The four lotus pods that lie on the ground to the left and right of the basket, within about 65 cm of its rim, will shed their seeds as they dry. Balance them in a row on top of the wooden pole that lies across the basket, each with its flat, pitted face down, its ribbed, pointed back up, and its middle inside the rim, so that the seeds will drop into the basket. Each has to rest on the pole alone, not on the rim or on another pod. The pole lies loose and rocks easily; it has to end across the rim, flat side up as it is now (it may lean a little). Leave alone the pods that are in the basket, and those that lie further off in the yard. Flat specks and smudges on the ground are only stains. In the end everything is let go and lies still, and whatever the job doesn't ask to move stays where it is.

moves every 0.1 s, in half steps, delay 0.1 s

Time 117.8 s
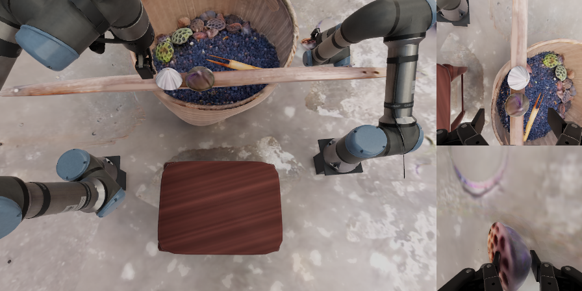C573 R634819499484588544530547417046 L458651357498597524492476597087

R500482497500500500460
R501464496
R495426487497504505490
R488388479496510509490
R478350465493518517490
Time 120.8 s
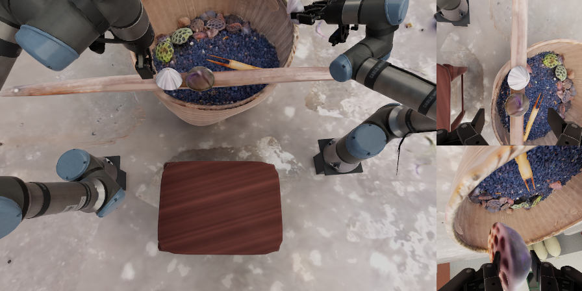C573 R566689429426551545438473427045 L458651357498597524492476597087

R315464353414494542490
R315468353411496535490
R316476351409496528490
R316482351407498520490
R327494357411498515490
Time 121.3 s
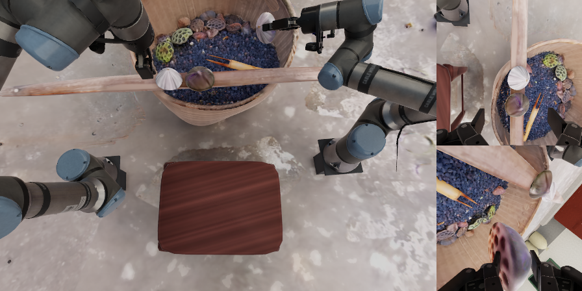C573 R538684408414548520450432447045 L458651357498597524492476597087

R337504364415500508490
R360518383428502505490
R381528398439502503490
R411534424456502500490
R438536446468502500490
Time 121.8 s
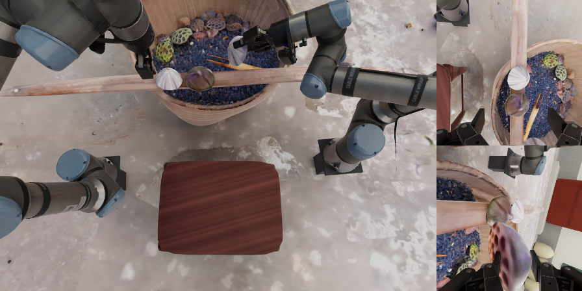C573 R513685388412547499453413482045 L458651357498597524492476597087

R463528466480502500490
R480518480488500499490
R491512489
R496506495
R498504496
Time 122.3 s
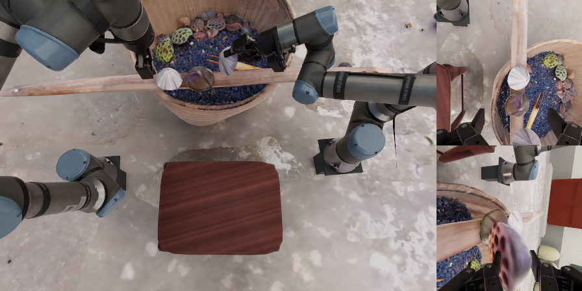C573 R508689384412547496453412490045 L458651357498597524492476597087

hold
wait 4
R503512500
R504526498500498500490
R505540496497496500490
R505550496
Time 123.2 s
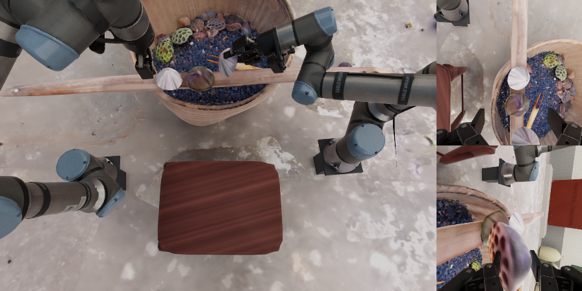C573 R508691383412548495453412490045 L458651357498597524492476597087

R504550498
R503548500
R503536500
R502526501
R502516501500500500540
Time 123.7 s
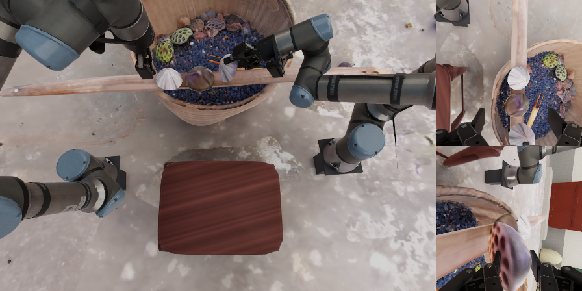C573 R509697383412547493453412490045 L458651357498597524492476597087

R502510501500500500540
R502506501500500500540
R503504502500500500540
R502502501500500500535
R502500501500500500521
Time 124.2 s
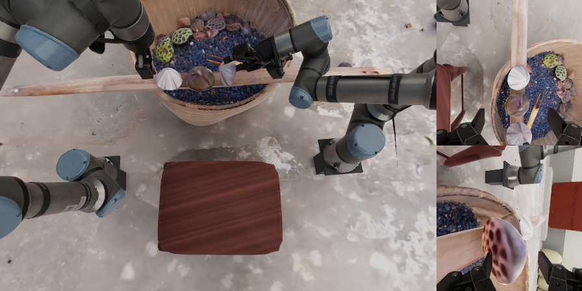C573 R509698383412547493453412490074 L458651357498597524492476597087

R502500501500500500506
hold
hold
hold
hold
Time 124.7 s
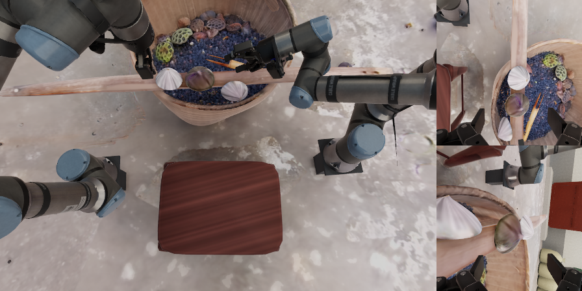C573 R509698383412547493453412490088 L458651357498597524492476597087

hold
hold
R498480499
R498460499
R501458491517494487500
R504462483532488476500
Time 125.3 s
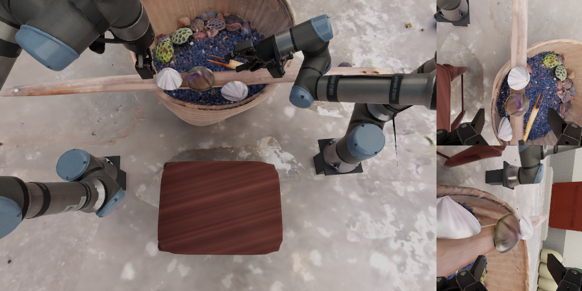C573 R509696383413548493453412490088 L458651357498597524492476597087

R509484474554476460500
R513504465569468448500
R518520461577458440500
R522528459583450436500
R525532459582444433500
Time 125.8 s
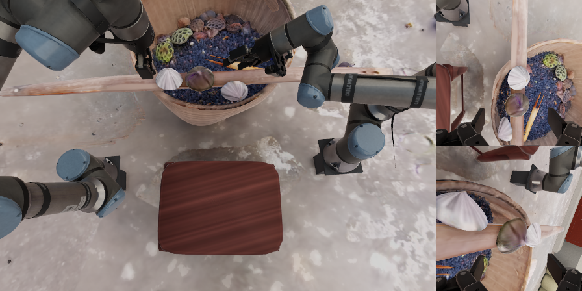C573 R510696379425566498439430462088 L458651357498597524492476597087

R526532460582438433500
R527530463581434432500
R528528464578430433500
R529526467575428433500
R528526468573426432500
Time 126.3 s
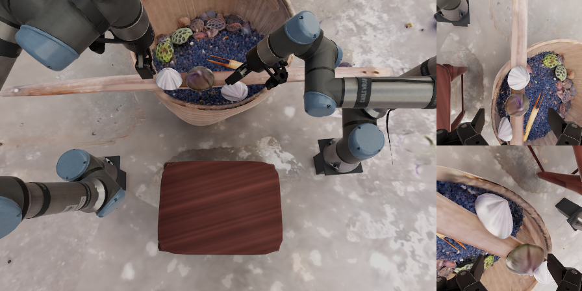C573 R514702372454588513444483419088 L458651357498597524492476597087

R527524470569424431500
R525526471567424430500
R523524475563426432500
R521524478559428434500
R517522483549438442500
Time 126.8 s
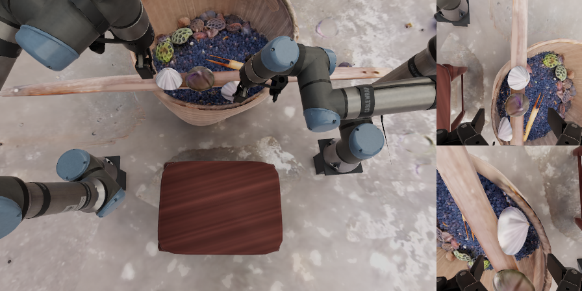C573 R518706368476592530477525406088 L458651357498597524492476597087

R512522487543444447500
R509520491532458459500
R505520496525468469500
R504514498517478480500
R500510500509488487500
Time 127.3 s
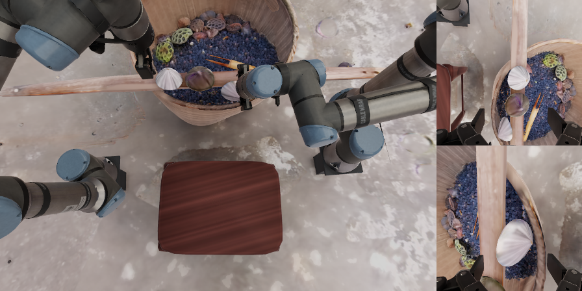C573 R520709367490589545511546412088 L458651357498597524492476597087

R500506500505492493500
R500504500
hold
hold
hold
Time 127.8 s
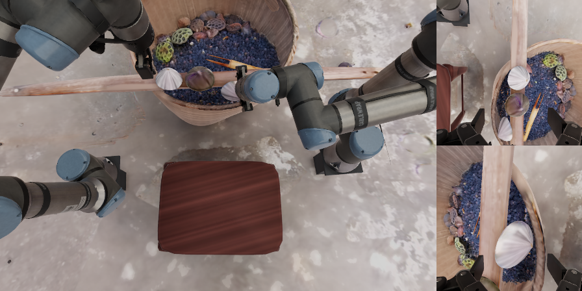C573 R520710367491588547517548414088 L458651357498597524492476597087

hold
R498514506496500499500
R498528513491502499500
R499544522487502498500
R499554529484502498500
R499554529487500498500
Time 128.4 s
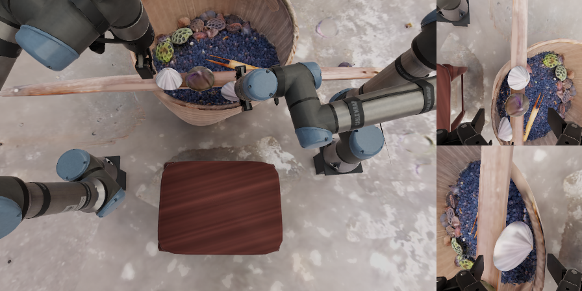C573 R520713368492589545517545412088 L458651357498597524492476597087

R499552526491500499500
R499538519
R499524512
R500514507
R499506504
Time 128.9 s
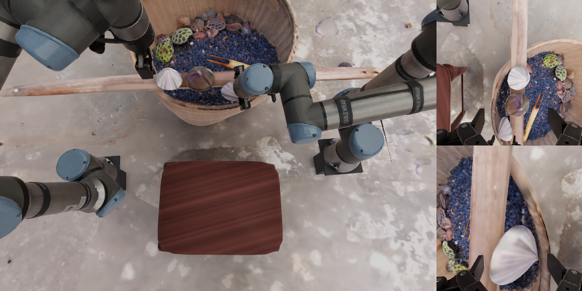C573 R520719371492591541518541411088 L458651357498597524492476597087

hold
hold
hold
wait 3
R500500500500500500489
R500500500500500500489
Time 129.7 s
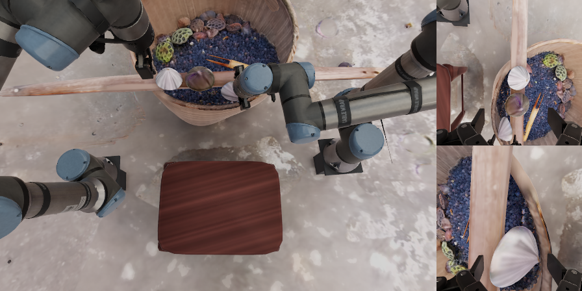C573 R520720372492591540517541410088 L458651357498597524492476597087

R500502500500500500460
R500502500500500500460
R500502500500500500460
R500502500500500500460
R500502500500500500460
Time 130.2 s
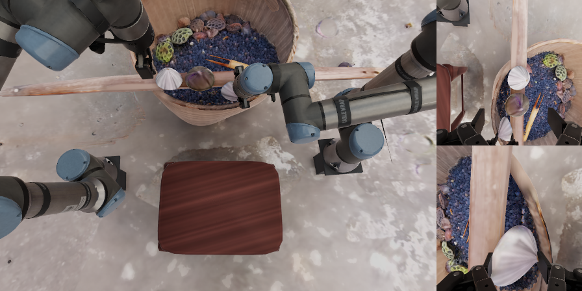C573 R520720372492591540517541410064 L458651357498597524492476597087

R500502500500500500460
R500492500500500500460
R501484498
R501470498
R500458497
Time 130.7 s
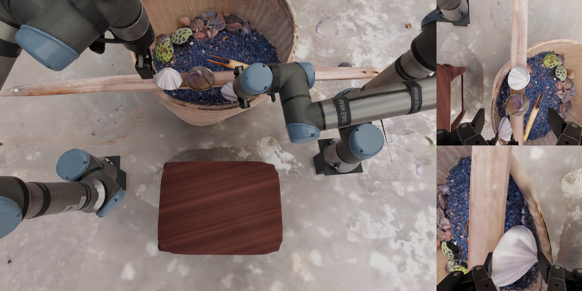C573 R520720372493591540517541410064 L458651357498597524492476597087

R500454497
R499454494
R500464497
R500474497
R500482497
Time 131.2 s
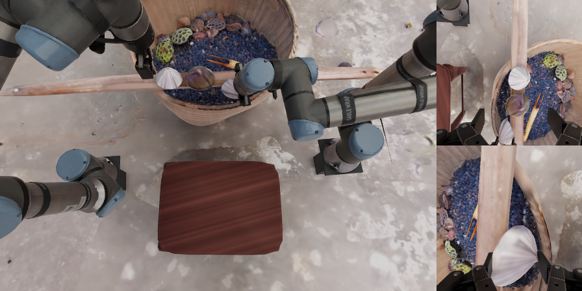C573 R520714371493591540517541410064 L458651357498597524492476597087

R500488497
R498492499
R498494499
hold
hold
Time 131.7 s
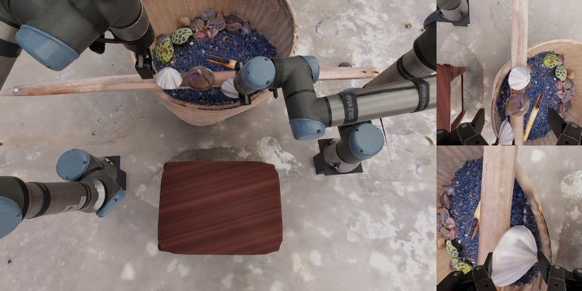C573 R520713371492591540517541410064 L458651357498597524492476597087

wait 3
R500484500
R501468498
R498446503485500497490
R497428508471500496490
R497430515457500494490
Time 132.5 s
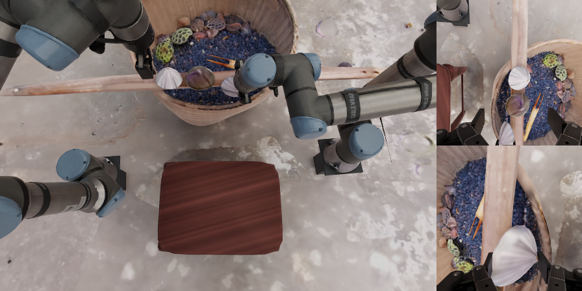C573 R520709371492592539517539410064 L458651357498597524492476597087

R495436521446500493490
R495450524440500494490
R494460525436498493490
R493470527436498493490
R492476529434498492490
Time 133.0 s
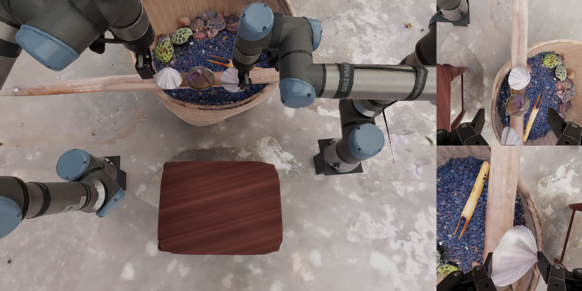C573 R519700374496599513518513403064 L458651357498597524492476597087

R492482529434498492490
R492486529434500492490
R492492529434500492490
R492496531433500494490
R492500531433500494490
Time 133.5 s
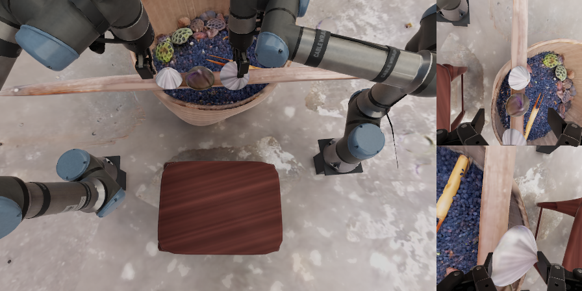C573 R518697378501597475519476405064 L458651357498597524492476597087

R492504531433500494490
R491508533434500492490
R491512533434500492490
R492518536436500493490
R490522537439500493490
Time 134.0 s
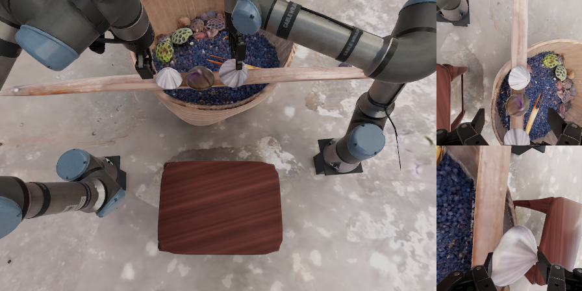C573 R517698382504585447518447417064 L458651357498597524492476597087

R492528536452502495490
R493530534464502496490
R496524527477502498490
R497518518486500500490
R497512510493500500490
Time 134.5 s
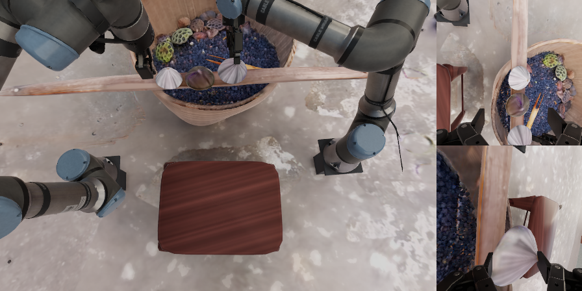C573 R516702388506569428516428432064 L458651357498597524492476597087

R498506506
R500504503
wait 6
R500512500
R500524500
R499536502
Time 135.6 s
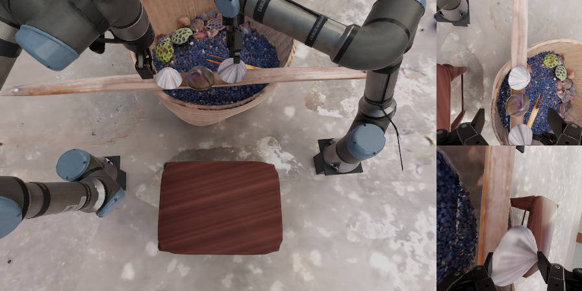C573 R516703388506568427516427434064 L458651357498597524492476597087

R499544502
R499544502
R499542502
R500532500
R500520500
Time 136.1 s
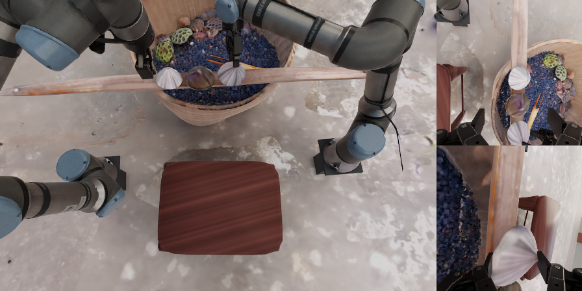C573 R516709388506568427516427434064 L458651357498597524492476597087

R500512500
R500506500
hold
hold
hold
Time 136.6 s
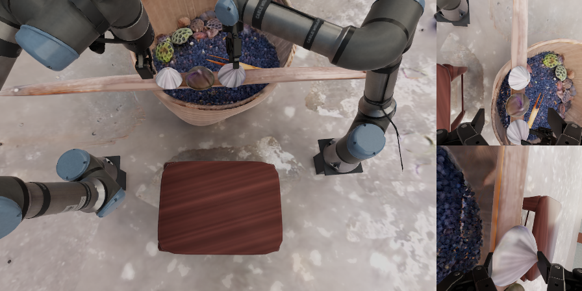C573 R516711388506568427516427434064 L458651357498597524492476597087

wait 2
R500500500500500500524
R500502500500500500524
R500500500500500500524
R499500502500500500524
R499500502500500500517
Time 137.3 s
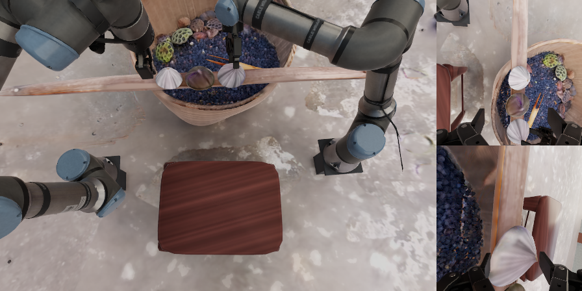C573 R516711388506568427516427433077 L458651357498597524492476597087

hold
hold
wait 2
R499492512
R498484523
R496476539
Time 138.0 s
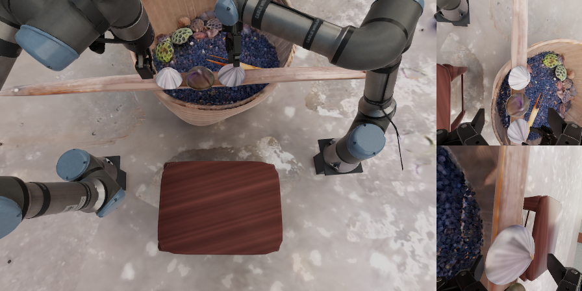C573 R516711389506568427516427433088 L458651357498597524492476597087

R496468551
R497448559
R496428564
R539412570503512495500
R582400574506522492500
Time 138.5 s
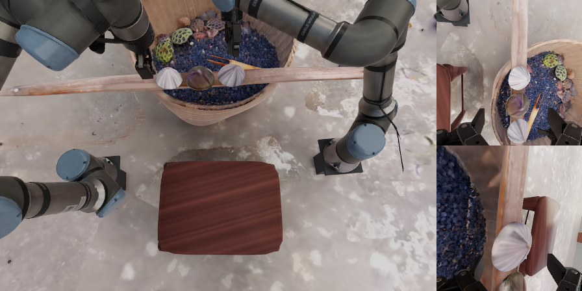C573 R515703398506568427516427433088 L458651357498597524492476597087

R631416581512540484500
R669430587516556477500
R694454590521570471500
R708478590523578467500
R716500590526584464500
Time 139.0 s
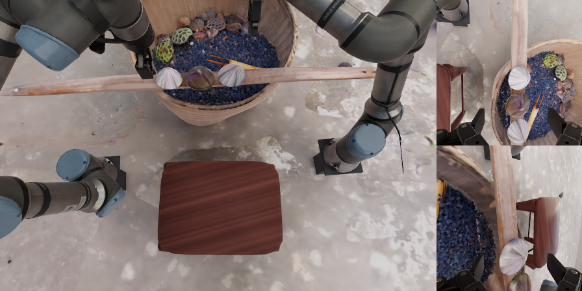C573 R534693409497572431494431428088 L458651357498597524492476597087

R718516590527588463500
R720532588528590464500
R718544587528590464500
R716554586528590464500
R716562586527588465500
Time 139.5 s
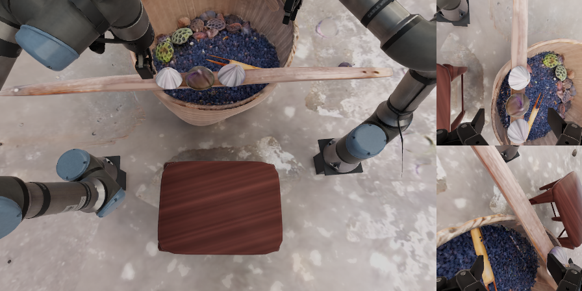C573 R570697425483584449445449434088 L458651357498597524492476597087

R715570585526586464500
R712578585526586464500
R710586584524584466500
R707592582526582467500
R705600581525578469500
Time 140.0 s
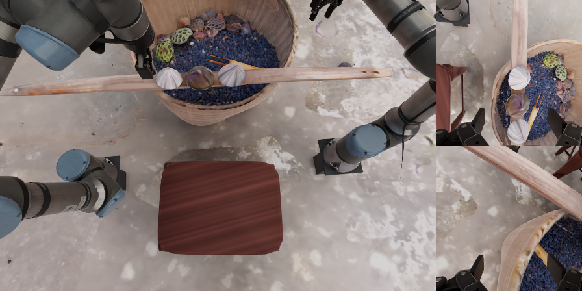C573 R602708438481593469413469461088 L458651357498597524492476597087

R702608578525576469500
R699616576524572470500
R696622574521570471500
R690632572519564474500
R684642570517560476500
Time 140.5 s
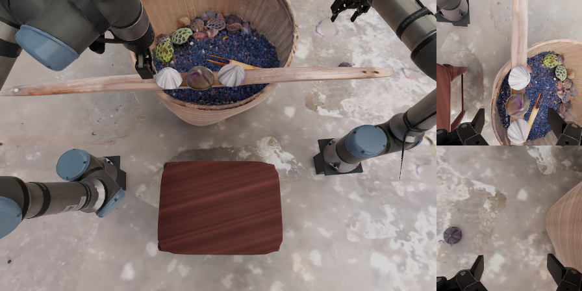C573 R632725451488599488401487494088 L458651357498597524492476597087

R676652567516554477500
R671660563515550479500
R662670559513542482500
R654678556510536485500
R642688550507526490500
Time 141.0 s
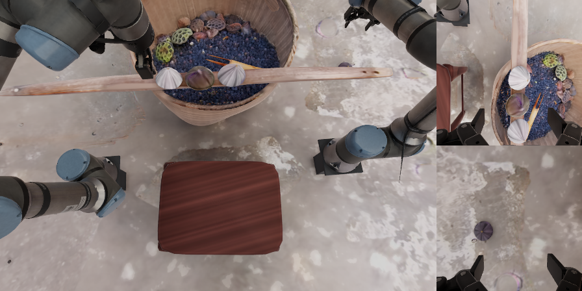C573 R658749461497600497402498520088 L458651357498597524492476597087

R631696547505518493500
R614706540503512495500
R603714534502506497500
R582714527
R565710519
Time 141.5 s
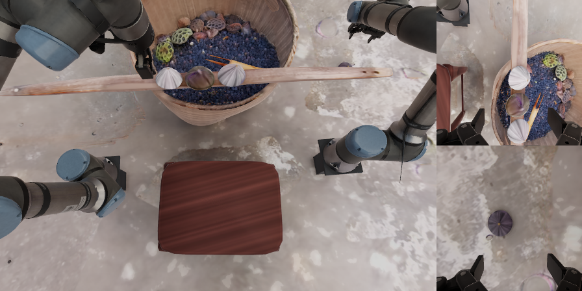C573 R674776468500600500404500527088 L458651357498597524492476597087

R545686513
R531664508
R518628506
R510600503
R506566502
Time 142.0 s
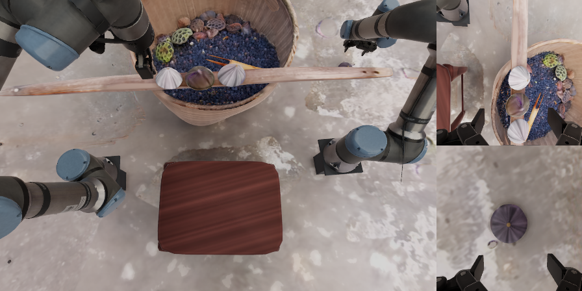C573 R681804470500600500404500527088 L458651357498597524492476597087

R503540500
R503522500
R500510500
R500504500
hold
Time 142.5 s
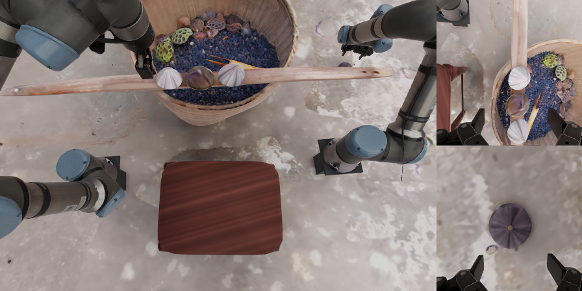C573 R682809470500600500404500527088 L458651357498597524492476597087

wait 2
R500518497
R502536494
R504556491
R507570487
R505578486
R505584486
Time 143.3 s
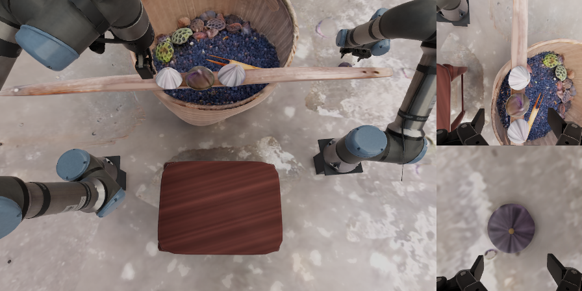C573 R682815469500600500404500527088 L458651357498597524492476597087

R502576487
R500566490
R500546493
R499528494
R500516497
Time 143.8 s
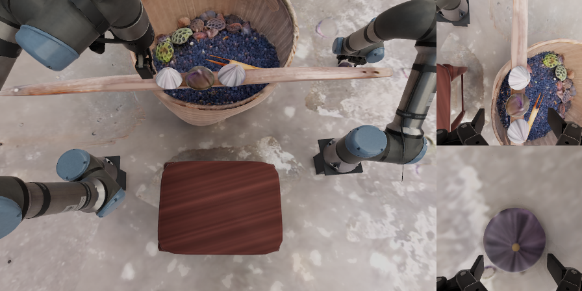C573 R682825468500600500404500527088 L458651357498597524492476597087

R501506498
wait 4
R498500499
R498502496
R496502495
R496502495
R496502495500500500460
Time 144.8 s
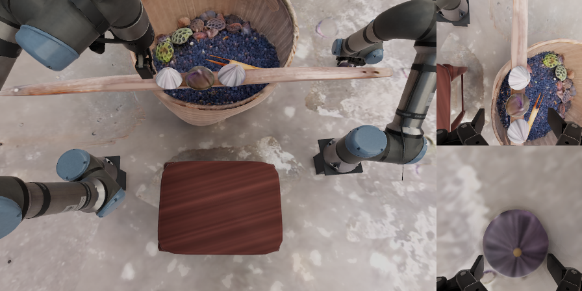C573 R682827467500600500404500527088 L458651357498597524492476597087

R496500495500500500460
R497500498500500500460
hold
R500500500500500500460
R500500500500500500460
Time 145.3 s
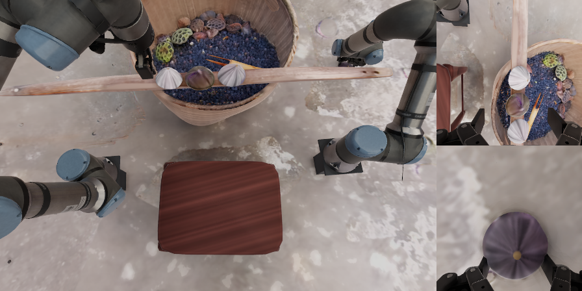C573 R682826467501600500404501527074 L458651357498597524492476597087

R500500503500500500460
R500500503500500500460
R500494503
R500490503
R500480500
R500470503
R500462503
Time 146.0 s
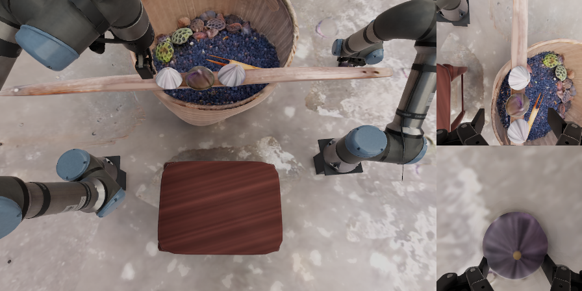C573 R682826467501600500404501527074 L458651357498597524492476597087

R500458500
R500466500
R500476500
R499484502
R500490503
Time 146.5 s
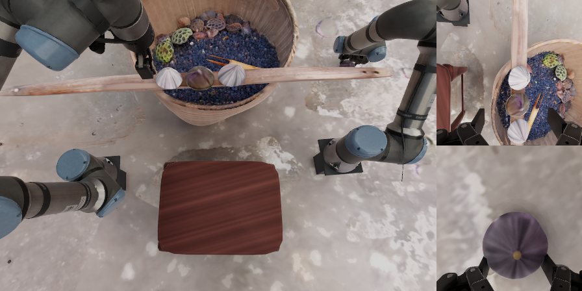C573 R682821467501600500404501527074 L458651357498597524492476597087

R500494503
hold
hold
hold
hold
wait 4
